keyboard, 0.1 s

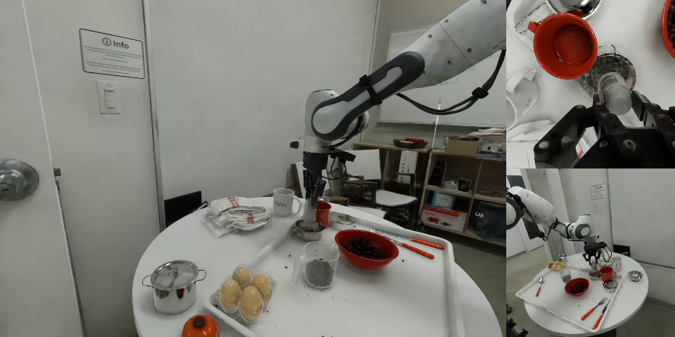R 196 294 746, 0 100 1, 14 1 -99, 36. Camera 424, 1 24 97, 100 -3 0

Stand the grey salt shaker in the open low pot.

> f7 x35
